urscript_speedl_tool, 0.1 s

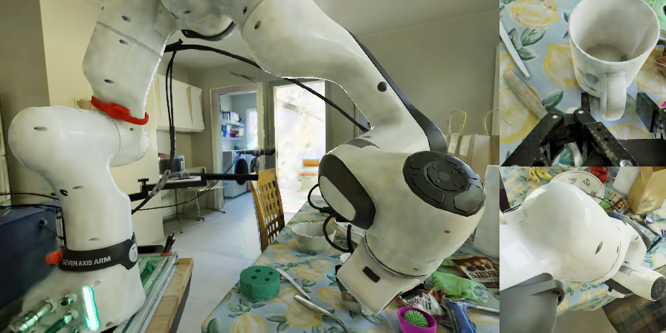R 219 295 448, 12 77 63, 98 3 -22, 48. Camera 355, 0 8 100, 100 4 0

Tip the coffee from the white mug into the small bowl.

speedl(in_tool([0.002, -0.002, 0.024, 0.00, 0.00, 0.00]), a=5)
rq_move(110)
